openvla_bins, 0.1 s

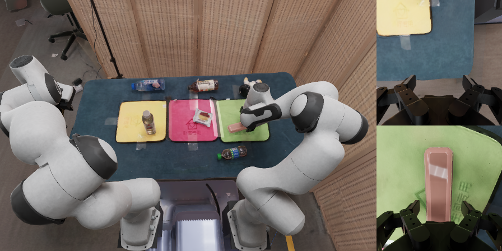R 323 -6 1316, -1 50 86, 29 83 -48, 76. L -523 -33 1001, -1 51 86, -2 86 -51, 85. Camera 1161, 0 -50 -86

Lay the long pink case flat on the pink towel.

128 128 128 128 128 128 228 128 128 128 128 128 128 255
